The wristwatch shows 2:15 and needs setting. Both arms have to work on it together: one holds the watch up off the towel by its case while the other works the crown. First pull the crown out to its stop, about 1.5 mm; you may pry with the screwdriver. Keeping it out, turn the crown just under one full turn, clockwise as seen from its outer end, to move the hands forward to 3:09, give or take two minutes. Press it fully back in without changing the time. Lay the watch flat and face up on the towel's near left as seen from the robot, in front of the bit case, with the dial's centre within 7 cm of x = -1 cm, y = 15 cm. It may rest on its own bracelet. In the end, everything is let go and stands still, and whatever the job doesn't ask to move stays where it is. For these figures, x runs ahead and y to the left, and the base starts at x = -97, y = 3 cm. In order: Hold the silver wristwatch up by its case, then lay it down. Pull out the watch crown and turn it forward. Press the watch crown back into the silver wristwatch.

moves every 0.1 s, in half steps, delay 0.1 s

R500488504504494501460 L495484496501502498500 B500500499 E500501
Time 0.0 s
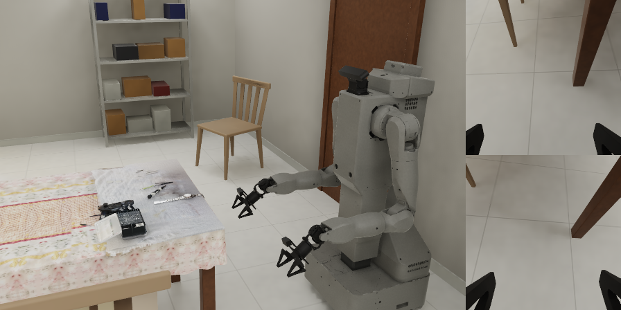C520 R502775782425563480465487593089e646743828 L551773645429561464465514593089e689743707 E500533

R500474506505486504460 L493468491503504499500
R497454520511476511460 L484434485501508498500
R496444533517472513466 L480408479501512496500
R498440538518468515482 L476396484501512496500
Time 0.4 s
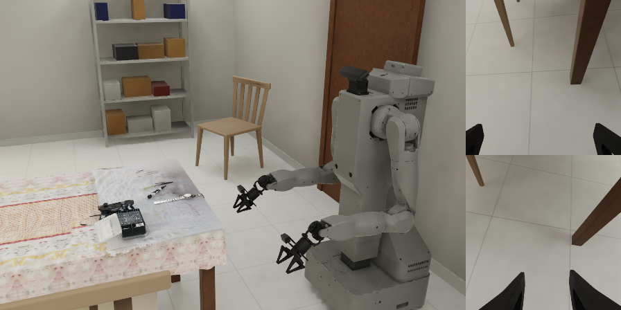C520 R502768783425561473452480586025e643740840 L549765645429564470471513595089e687742702 E500533

R498438533515466517495 L475396488501512498500
R501436530515466517500 L476404506501512496500
R502436529517466517500 L489416513503512493500
R503458520511480511500 L489436506501508496500
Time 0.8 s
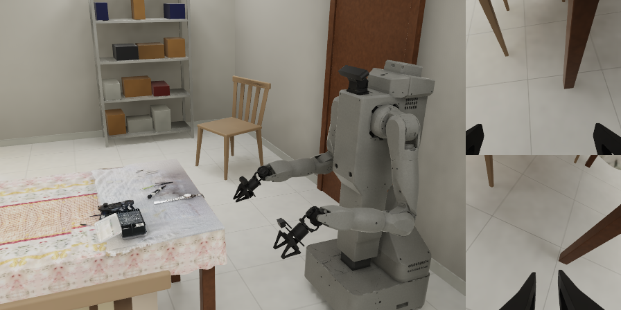C520 R501758788426556462439468572019e638735857 L545749646428565476478512597089e684739691 E500533

R502454518508482512500 L493426508501510492500e526394276
R508448512507474516500 L491406518500512489500e510372262
R510440519512468520500 L489388539501516487500e493348251
R500434532513470522500 L489374558501518487500e476332257
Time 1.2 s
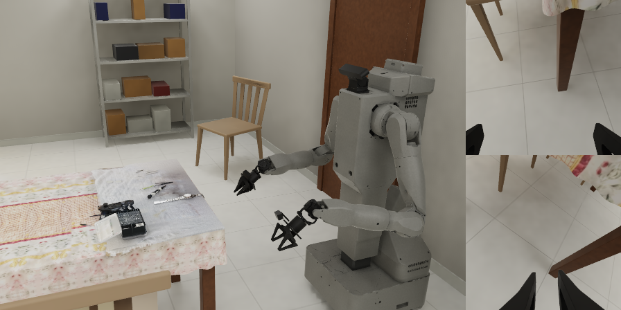C520 R502747791429550451430455556019e635726872 L541740650427565480483510598089e686729669 E500533

R502432529511470521500 L492370570501520485500e462324271
R508436523511470521500 L497368580500520483500e448320289
R509438521508470523500 L500370590501520481500e436324315
R509438521508470524500 L503372598501520481500e427330339
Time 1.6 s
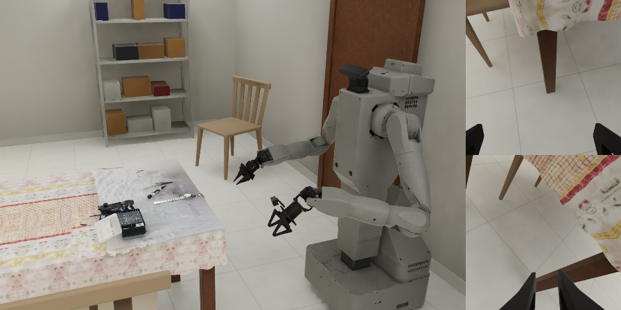C520 R502734796433542439429440537019e632716885 L538728660427567487491509599089e681717650 E500533

R509440521508472524500 L504378607501520481500e419342366
R512440518506474524500 L504384617501522481500e410350388
R512444518505476521500 L505392620500522483500e409364409
R513452516504478519500 L507398622500522483500e406376426
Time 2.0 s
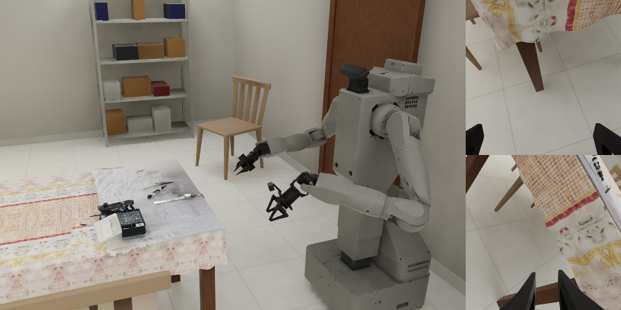C520 R503721800438533428435427522019e630708894 L536718672429571494499508600089e673704638 E500533

R511464511503484514500 L506408612499520485500e412388438
R512464509503486514500 L504414611499518487500e410404455
R511456511502484518500 L501418614500518489500e409414469
R512460509502484516500 L499426603499516491500e417424477
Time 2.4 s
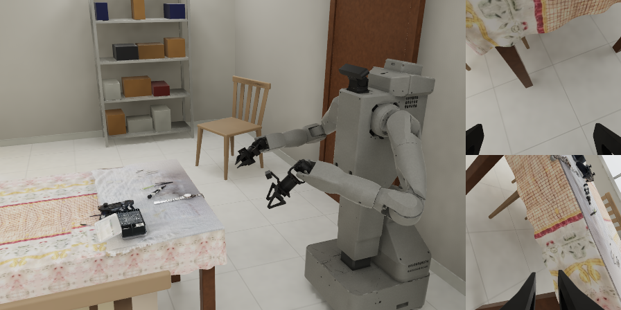C520 R505713802444527422443419514019e630703898 L537710685433574499507507600089e663695633 E500533

R508460512502486516500 L497432602501516492500e417434487
R511454511501484520500 L494434600500516494500e418442496
R509462510500488517500 L492442587501514496500e428450498
R509462510501488515500 L490448582503514499500e434456505
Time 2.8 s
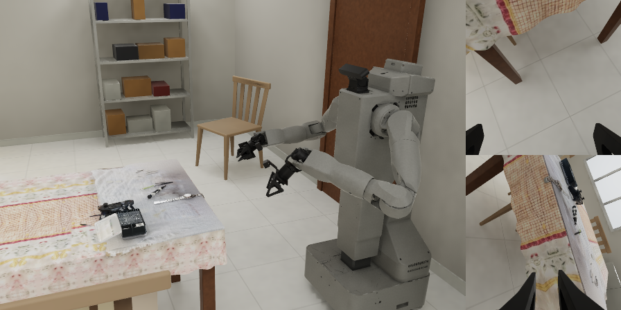C520 R506705804449521417451413508019e630700900 L537704699437578504514506599089e653687631 E500533

R513456511500486517500 L489452573502512501500
R510460512500488517500 L491464557502508501500
R508458512500490517500 L493468562503508499500e443420491
R511456511500488517500 L496468567501510496500e437404491
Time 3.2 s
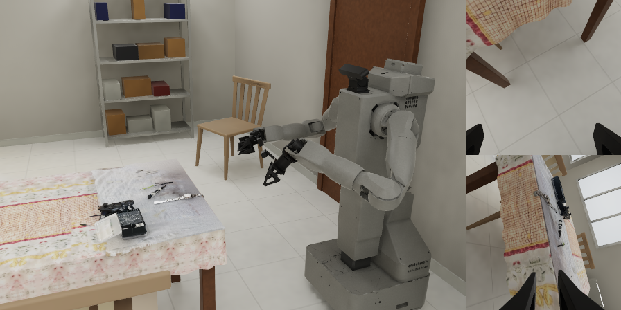C520 R508696806455515412463407504019e630698902 L536699714439579510522504598089e641678632 E500533

R510460508499490515500 L493462562501508498500e439408496
R510458508498490516500 L489454573503510499500e431412506
R512454509497490518500 L490452586503512499500e425418516
R509460510498492516500 L492460576501512498500e435430518
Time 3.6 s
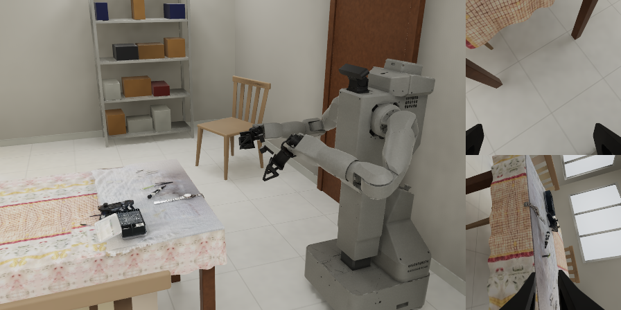C520 R510687808461509408475403502019e629697903 L536696725442580514527503596089e632667632 E500533

R509464510499492515500 L491464567501510498500e445442522
R510468506499492513500 L492468555503508499500
R507468505498496512500 L494476543503506499500
R505472504496496509500e498484510 L499484536501506498500e470448510
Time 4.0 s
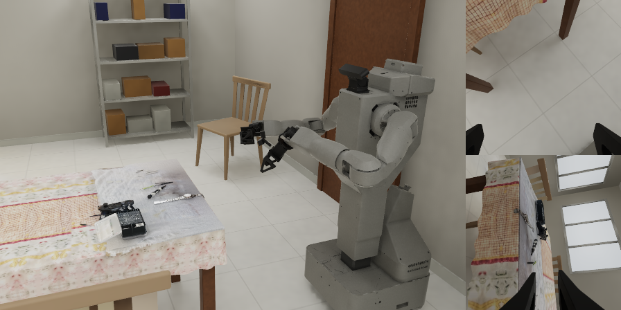C520 R511682810464505407483401501019e629696903 L535691735444581517532502595089e624658635 E500533

R507476503497496507500e499478513 L501490530e474436505
R506488502 L495480518e480434501
R504490501501498503500 L490470515501502503500
R506488502499498504500 L495480513
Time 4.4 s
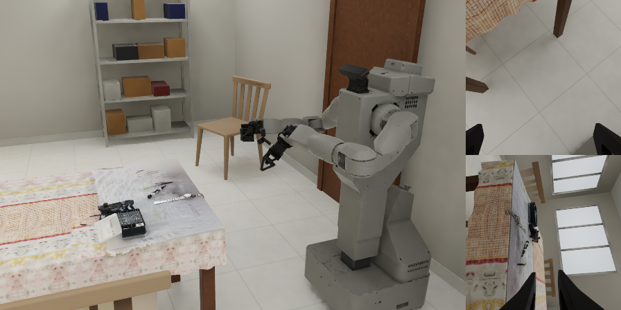C520 R511678810466503406488401502019e628694904 L535689740444581518534502594089e619650637 E500533

R506486502499498504500 L500492517503504499500e488450504
R506484502499498504500e500480511 L502494518e485440505
R506486502498498506500e499474515 L496482516e484444507
R506492500 L491470518501502503500
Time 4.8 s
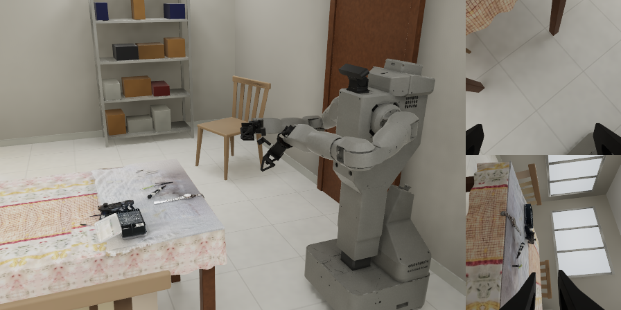C520 R512676811467500406491400503019e628693905 L535690742446581520535501594089e617644637 E500533

R504492500 L498484512
R503496499 L502498505
R502498501
R502498501
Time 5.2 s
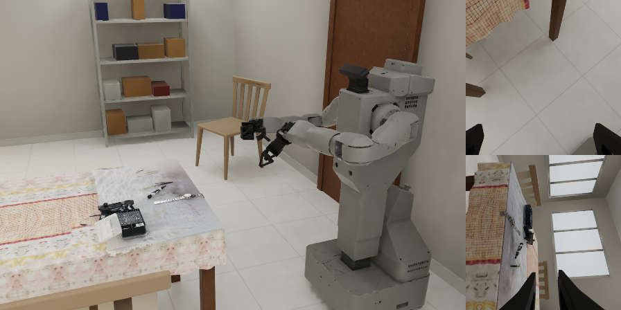C520 R512676811467501406492400502019e628691906 L535689744445581521536501593089e616641638 E500533

R504498500
R504498500
hold
R500496500 L502496501
R500496500 L500496500
R500496500
R500496500
R500496500
R500496500
hold
hold
hold
hold
R500496500
hold
hold
R500496500
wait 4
B505498502
B509496504
B514494505
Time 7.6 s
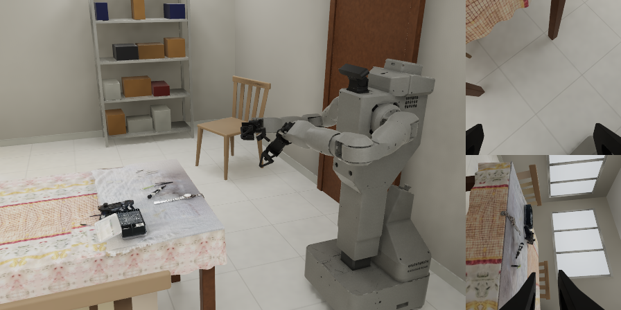C520 R512676811467501406491400502019e627691906 L534689744446581521536500593089e615641638 E500533

B517493505
B518492506
B518492506
B518492506
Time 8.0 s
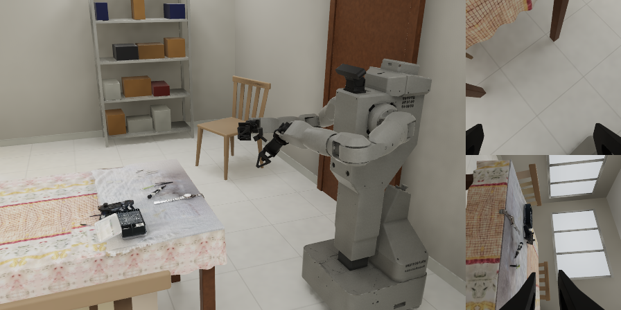C520 R506676809468501405491400502019e622691906 L530689742446581520535500594089e613641637 E500533

B518491506
B518491506
B518491506
B518491505
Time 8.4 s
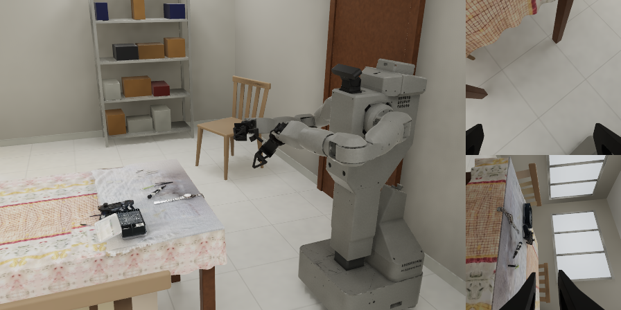C520 R501676808469501405491400502019e615691905 L525689741445581520534500594089e609641637 E500533

B518492506
B518492506
B518492506
B518492506
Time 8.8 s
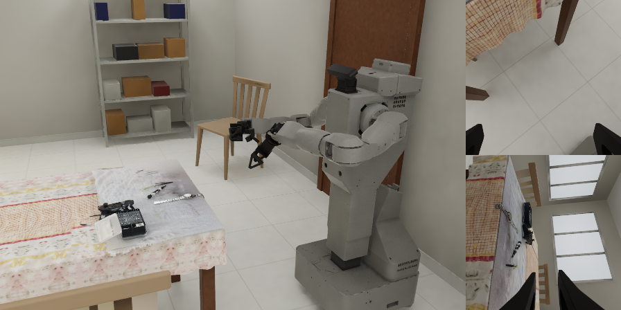C520 R495676806471501404491400502019e608691905 L521689739445581519533500594089e606641636 E500533

B518491506
B518491506
B518491506
B518491506
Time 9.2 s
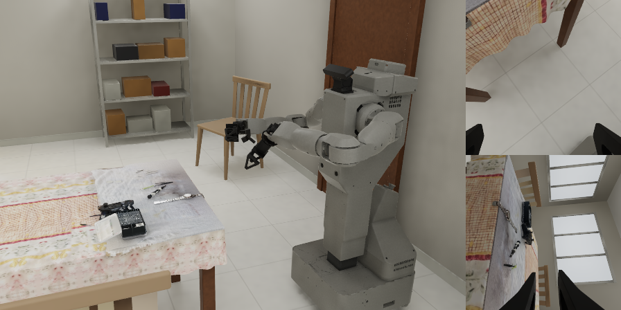C520 R490676804472501404491400502019e601691904 L516689738445581518532500595089e603641636 E500533

B518492506
B518492505
B518492506
B518491506
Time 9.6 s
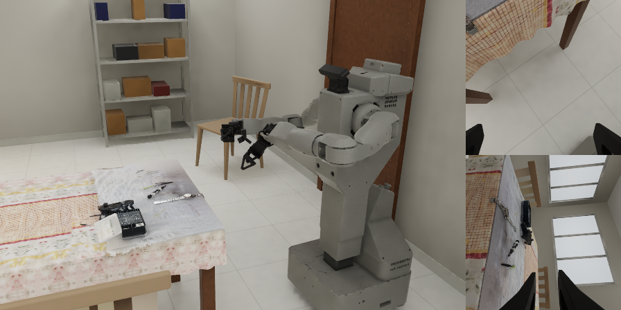C520 R485676802473501404491400502019e595691904 L512689736445581518531500595089e600641635 E500533

B518491506
B518491506
B518491506
B518492506
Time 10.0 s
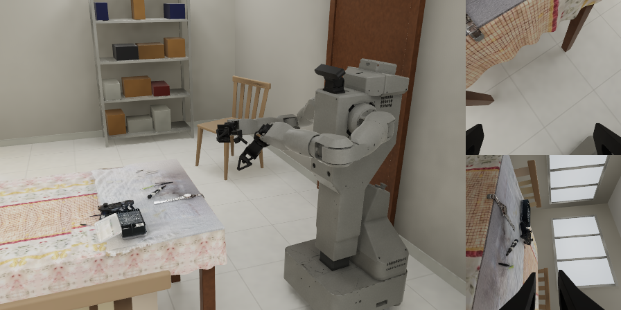C520 R480676800474501403491400502019e589691903 L507689734444581517529500596089e596641635 E500533

B518492505
B518492506
B518491506
B518491506
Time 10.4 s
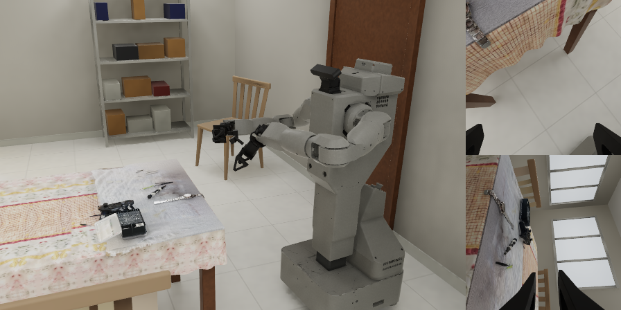C520 R474676797475501403491400502019e581691902 L502689732444581516528500596089e592641634 E500533

B518491506
B518491506
B518492506
B518492506
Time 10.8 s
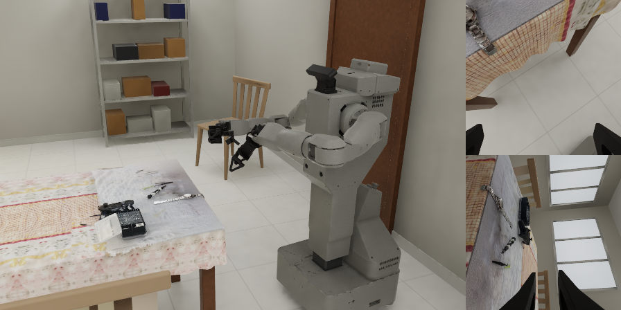C520 R468676795477501403491400502019e574691901 L498689730444581515527500596089e589641633 E500533

B518492506
B518491506
B518491505
B518491505
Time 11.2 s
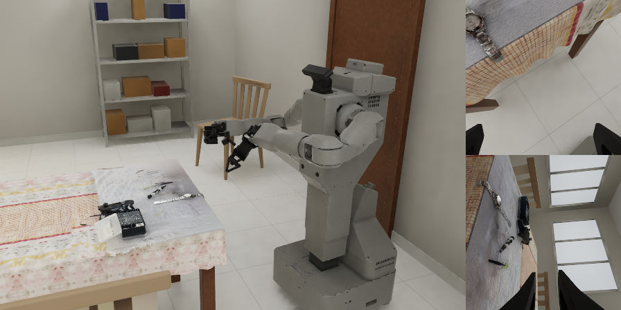C520 R464676793478501403491400502019e569691900 L494689729444581515526500597089e586641632 E500533

B518491506
B518492506
B518492506
B518492506
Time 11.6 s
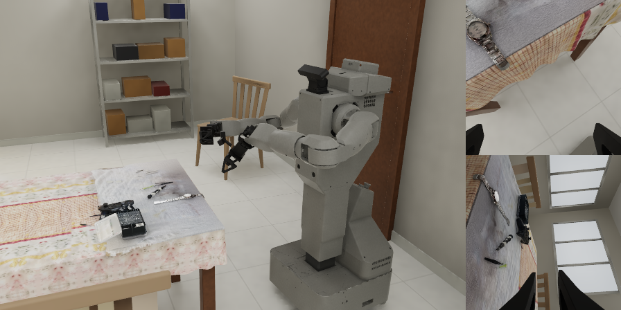C520 R458676790479501402491400501019e561691899 L489689727444581514524500597089e582641631 E500533

B518491506
B518491506
B518491506
B518491506
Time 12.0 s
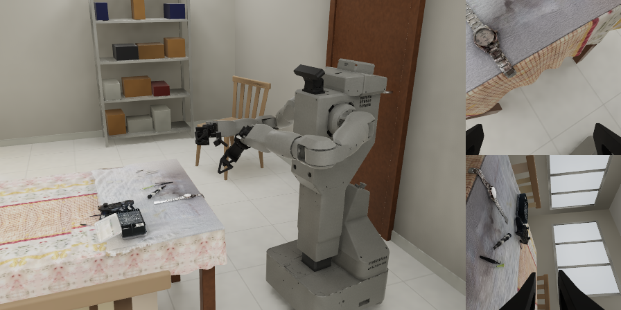C520 R452676788480501402491400501019e554691898 L484689724443581513523500597089e579641631 E500533

B518492506
B518492506
B518492506
B518491506
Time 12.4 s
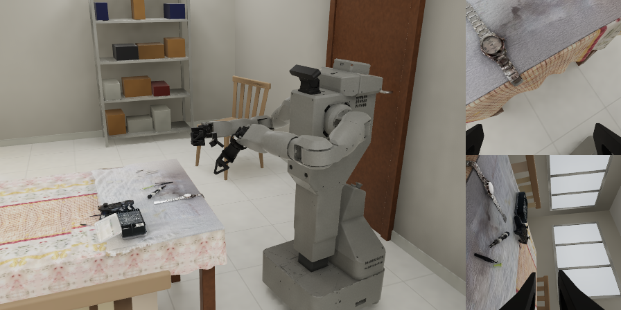C520 R447676785482501402491400501019e548691897 L480689722443581513522500598089e576641630 E500533

B518491506
B518491506
B518491506
B517491506
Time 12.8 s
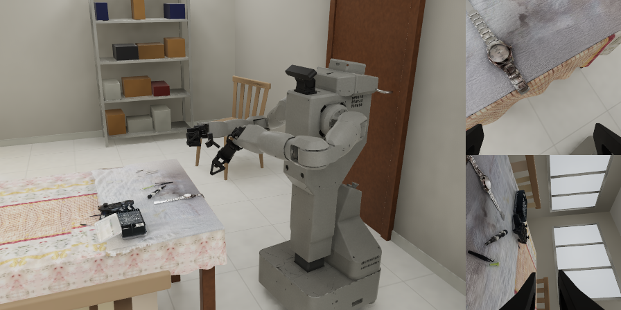C520 R442676783483501401491400501019e541691895 L475689720443581512521500598089e573641629 E500533

B517491506
B517492506
B518492506
B518492506
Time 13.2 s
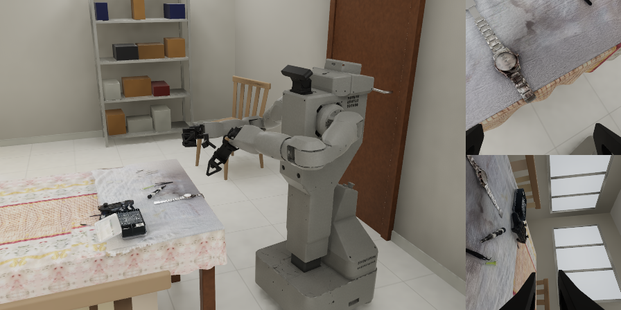C520 R437676781484501401491400501019e535691894 L471689718443581511520500598089e570641628 E500533

B518491505
B518491505
B518491506
B518491506
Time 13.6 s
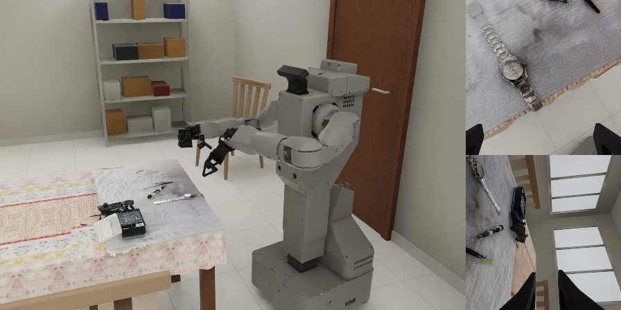C520 R432676778485501401491400501019e529691893 L467689716443581511518500598089e567641627 E500533

B518492506
B518492506
B518492506
B518491506
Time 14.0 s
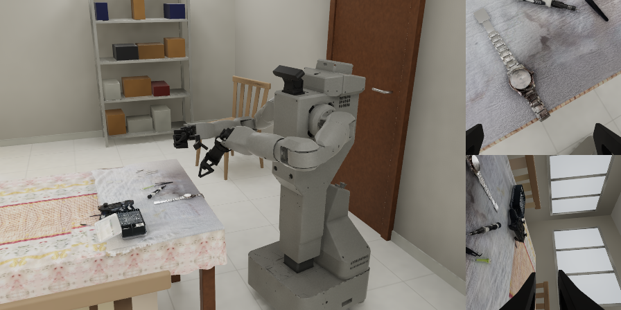C520 R427676775486501401491400501019e522691891 L463689714443581510517500599089e563641626 E500533

B518491506
B518491506
B518491506
B518491506
